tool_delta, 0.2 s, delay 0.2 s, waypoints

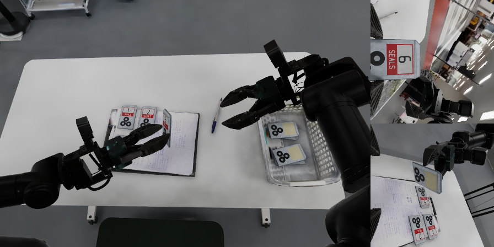R 52 648 312, -88 44 -18, 1 40 92, 71. L -104 676 282, 88 11 47, 44 -58 -68, 57. Camera 858, -6 91 41, 100 7 0

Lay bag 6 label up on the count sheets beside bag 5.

R469513473493480496501 L491488488516489499484
